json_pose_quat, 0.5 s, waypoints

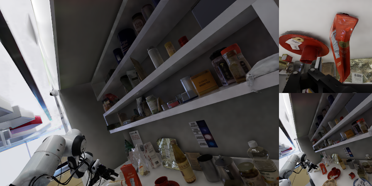R 451 509 163, 55 -48 -68, 57 81 -12, 88. Camera 189 -666 543, 55 82 13, 79 -46 -41
{"arm": {"position": [0.451, 0.509, 0.163], "rotation": [0.358, 0.251, 0.883, -0.172], "gripper": 0.088}}

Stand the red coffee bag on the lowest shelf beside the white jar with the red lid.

{"arm": {"position": [0.464, 0.523, 0.139], "rotation": [0.368, 0.279, 0.868, -0.182]}}
